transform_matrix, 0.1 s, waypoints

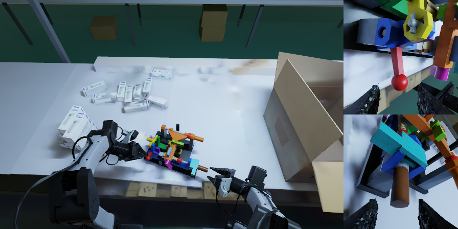R 239 -167 94, 52 79 -32, 73 -23 64, 41. L 297 148 127, 13 -69 -72, -7 -73 68, 39. Camera -53 -8 872, 62 3 -78, 4 -100 -1
right matrix: -0.437 0.734 0.521 0.239 0.565 -0.227 0.793 -0.167 0.700 0.641 -0.316 0.094; gripper: 0.041
left matrix: 0.990 -0.069 0.125 0.297 0.036 -0.727 -0.686 0.148 0.138 0.683 -0.717 0.127; gripper: 0.039

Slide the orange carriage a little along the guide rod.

right matrix: -0.436 0.735 0.520 0.239 0.564 -0.227 0.794 -0.165 0.701 0.639 -0.316 0.093; gripper: 0.042
left matrix: 0.992 -0.059 0.111 0.293 0.033 -0.725 -0.688 0.150 0.121 0.686 -0.717 0.133; gripper: 0.040
